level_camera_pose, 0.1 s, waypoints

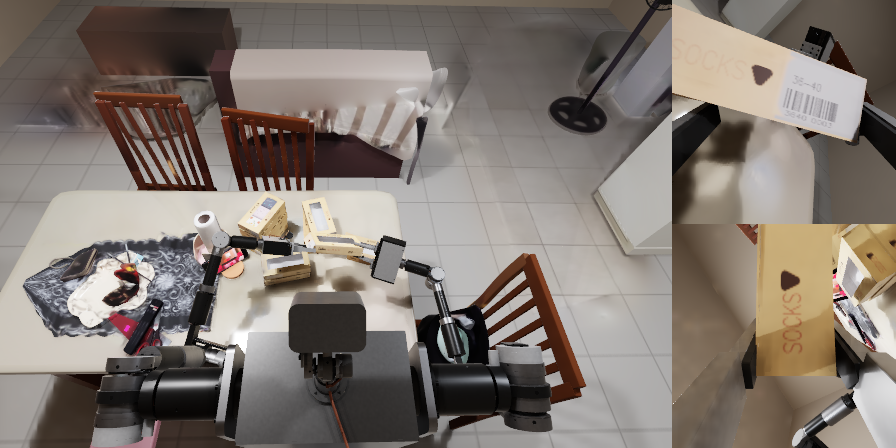R 98 1095 652, -95 0 32, -19 82 -55, 35. L -66 1067 638, 97 24 6, 23 -76 -61, 80. Camera 1282, 2 82 57, 100 -2 0
R524774413405500532481582445035 L483767409597524506523424439080

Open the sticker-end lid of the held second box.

R524773412405500532482583447032 L481762413596525508525424440080
